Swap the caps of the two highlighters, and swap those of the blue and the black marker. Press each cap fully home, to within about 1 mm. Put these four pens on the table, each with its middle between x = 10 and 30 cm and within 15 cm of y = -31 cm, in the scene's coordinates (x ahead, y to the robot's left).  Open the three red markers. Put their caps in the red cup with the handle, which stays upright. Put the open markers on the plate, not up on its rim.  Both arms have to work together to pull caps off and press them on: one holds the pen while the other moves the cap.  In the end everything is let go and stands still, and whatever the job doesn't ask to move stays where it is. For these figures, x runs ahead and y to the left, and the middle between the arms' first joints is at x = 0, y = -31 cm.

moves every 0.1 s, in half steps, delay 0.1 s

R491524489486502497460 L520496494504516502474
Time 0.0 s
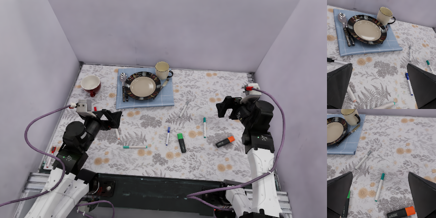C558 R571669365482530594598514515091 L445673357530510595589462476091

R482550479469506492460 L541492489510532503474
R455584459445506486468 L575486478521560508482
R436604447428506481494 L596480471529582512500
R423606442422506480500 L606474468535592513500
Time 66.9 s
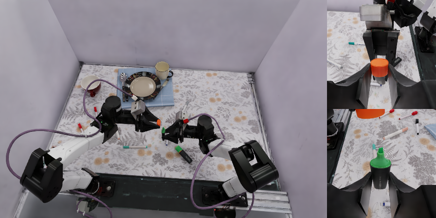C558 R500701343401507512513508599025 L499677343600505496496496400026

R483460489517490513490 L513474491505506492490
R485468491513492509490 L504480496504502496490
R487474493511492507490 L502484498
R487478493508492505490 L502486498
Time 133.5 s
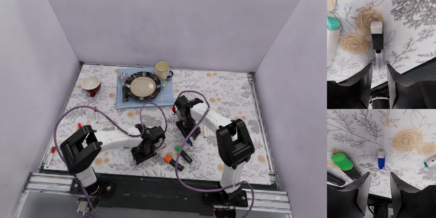C558 R536727346502600498588500547031 L468732319492600495553500415023

R500508504 L516382521506454494500
R502508502 L530394550509432491500
R502508500 L521422569507418491500
R502506500 L512458577504412498506
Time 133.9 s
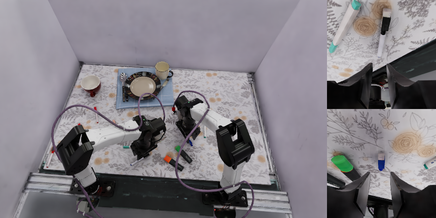C558 R536728346501600498588500547031 L472719327498600498575500434024

L512480579500412500506
L518494581500412500500
L523496585504412498500
L525498586506410496500
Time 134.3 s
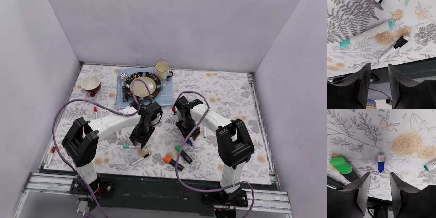C558 R536729346501600499588499547031 L473720339497600496596502471029

L525500588506410496500
L525506590508412495500
L525510594508414495500
L523518585510426493500
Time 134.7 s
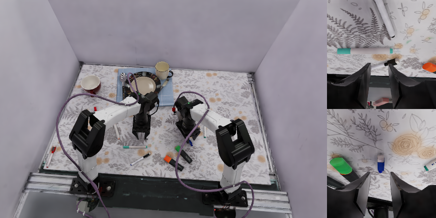C558 R536729346501600499588499547031 L475723351497600495599504512029

L524524580512438493500
L519524559510458493500
L517522545510474493500
L517510535510486493500
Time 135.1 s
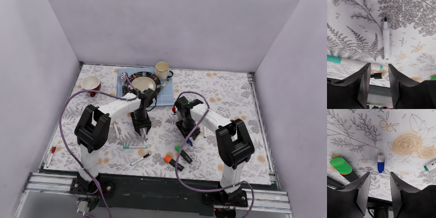C558 R536729346501600499588499547031 L476728356497600495595504532029

L514500529510492493500
L510496523508494495500
L508496519506496496500
L505496518506496496500
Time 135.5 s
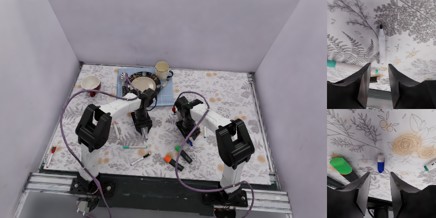C558 R536729346501600499588499547031 L476728357498600496594503534029

L505496518504496498500
L505496516
L505494512
L504494506
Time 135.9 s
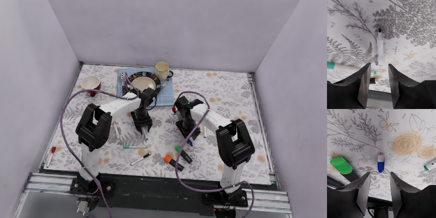C558 R536728346501600499588499547031 L477729359499600498594502535029

L502494502
hold
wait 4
R504522496498502500500 L496518500502498500500
R507542491498506500500 L494538500502496500500
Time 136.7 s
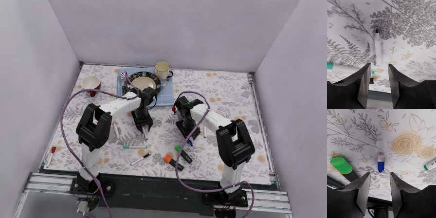C558 R536729346502600498589499546031 L477728360500600499593501536029

R505548492 L494548498
R498544502 L489552493
R493528513 L492540495
R493520513 L492530495
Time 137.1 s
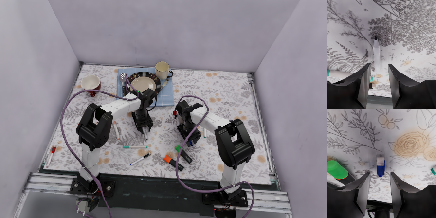C558 R537733344502600498589499545031 L478733360500600500593500537029

R497518508 L491522493
R498516504 L489520491
R498516502 L487520489494498502500
R498516502 L487516489494498502500
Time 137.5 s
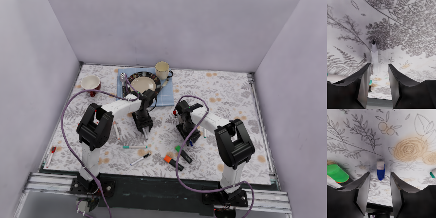C558 R537734345501600500589499545031 L477734360500600499593500537029

R498514500 L491512493
R500512500 L498504496
R500506500 L502502496
R500506500 L500502496
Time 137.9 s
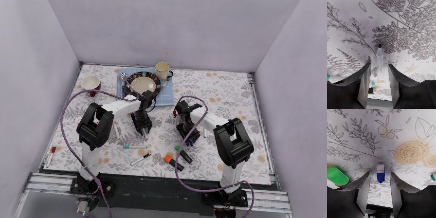C558 R537735345501600499589499545031 L476735359500600499593501538029

R500506500 L502502496
R500506500
R500506500
R500506500
R500506500
R500506500
R500506500
R500506500
R500506500498500500468 L500502498500500500471
R500506500498500500468 L500502498500502500471
R498506498498500500480 L496502496500502504482
R498506498498500500490 L489502493498502506492
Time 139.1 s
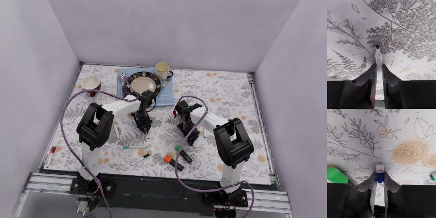C558 R537735345502600499589499545010 L478735360502600500592498538008

R500506498498500500490 L489502493498502506492
R500506498498500500490 L490502495498502506492
R500506500 L490478495
R500506500 L490452495
R500506498 L500428502519522490492
R500506498 L521406514542544473492
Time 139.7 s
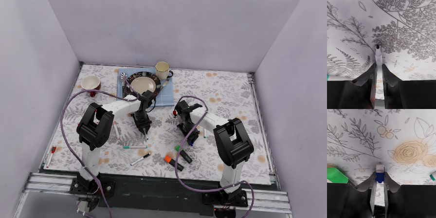C558 R537735345502600499589499545010 L475734358499600498593502536008

R500480498 L542394523561558455492
R500456500 L556392526570564446492
R484420499512484523490 L570404525572566442492
R468386504526470546490 L574416518570568443492
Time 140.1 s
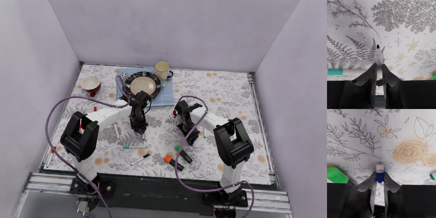C558 R536734345501600499589499545010 L475724356515597518598483512008

R456364501539460563490 L577416516570568443492
R448356502548456573490 L583408516572570440492
R440370499550454574490 L587398515574570438492
R434384497548452575490 L589394511575572436492
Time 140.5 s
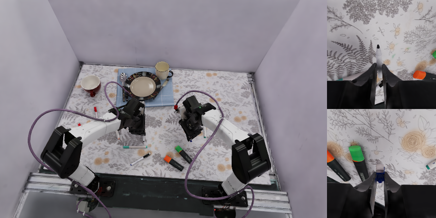C558 R531714344467593516577517561010 L479720352543584533590464476008

R429388495550450574490 L587390505575572436492
R426380498552450576490 L586386501577574436492
R424372498556450578490 L584382500579574436492
R424366498558450578490 L582378498581574436492
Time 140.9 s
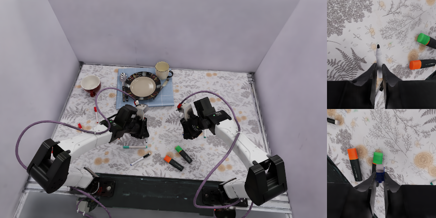C558 R524704343440576523560525576010 L484717349566567535573457446008

R423364496562450577490 L578376492581574436492
R425362496566450577490 L573372488583574433492
R425358496568450577490 L567368487585574433492
R427352496570452577490 L563366481585574433492
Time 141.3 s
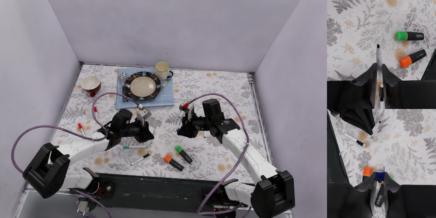C558 R514690343412542523534522591010 L492710345589539524539462416008

R431362493564458571490 L559376479583572435492
R437374487557462566490 L550390476580568440492
R442398480548468552490 L540408477570558448492
R446418480539472541490 L533414479565552455492
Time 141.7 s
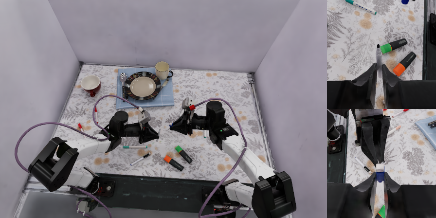C558 R506680344402513517518511598010 L498705342599516506510476403008

R448442478528476528490 L525420486553540464492
R456456481521484518490 L519430490546532470492
R473462484517490513490 L512436495536522475492
R485468487515494509490 L510442499531516480492
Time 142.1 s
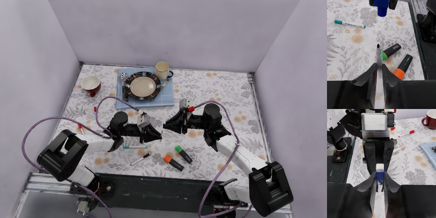C558 R500678342401505510510507599010 L500702340600507497498487401008

R493472492513496507490 L506446502527512484492
R495476492510496505490 L506452502523510486492
R495478492510496505490 L506454502521510486492
R495478490508496505490 L506456504519508487492
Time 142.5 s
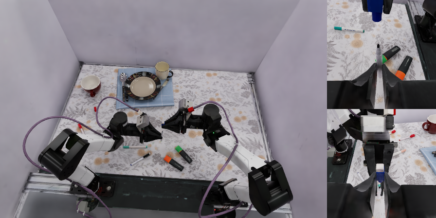C558 R500677343401504510510506599010 L500701340600505495495490401008

R497480490508496503490 L504462506517506489492
R497484490506498504490 L505470508512504493492
R499488492 L505482508508502495492
R500488494 L502492504
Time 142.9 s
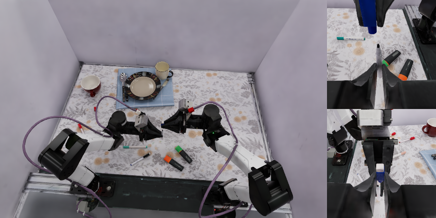C558 R499675342400502509509503600010 L501696341600500492492498400008

R502492498
L500504500
L500506500
L500506500
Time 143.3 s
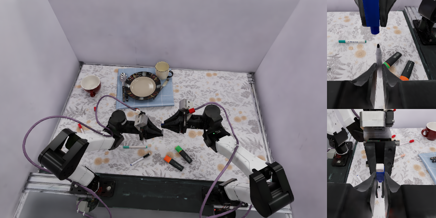C558 R499674342400501509509502600010 L501695341600500491491499400008

L500506502
L500506502
L500504500
L500504500
L500504500
L500506500
L498500500
L498492502
L498486502
L498480504
L498476506
L498478506
